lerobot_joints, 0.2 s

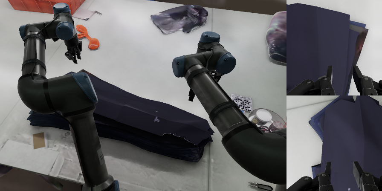R joints -62 -118 -70 -94 97 129, 605 -89 218, -23 3 -97, -95 20 23, 37. L joints -60 -135 -45 -93 91 -55, 737 588 205, -4 0 -100, 99 -10 -4, 35. Camera -47 4 1007, 60 14 -79, 23 -97 0
{"right_j1.pos": -62.1, "right_j2.pos": -117.9, "right_j3.pos": -69.5, "right_j4.pos": -93.8, "right_j5.pos": 97.4, "right_j6.pos": 128.6, "right_grip.pos": 42, "left_j1.pos": -59.8, "left_j2.pos": -134.6, "left_j3.pos": -45.1, "left_j4.pos": -92.5, "left_j5.pos": 91.5, "left_j6.pos": -54.8, "left_grip.pos": 41}

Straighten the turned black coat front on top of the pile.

{"right_j1.pos": -62.3, "right_j2.pos": -119.1, "right_j3.pos": -70.1, "right_j4.pos": -92.9, "right_j5.pos": 97.6, "right_j6.pos": 128.9, "right_grip.pos": 42, "left_j1.pos": -60.4, "left_j2.pos": -136.3, "left_j3.pos": -44.1, "left_j4.pos": -92.8, "left_j5.pos": 92.4, "left_j6.pos": -55.3, "left_grip.pos": 41}
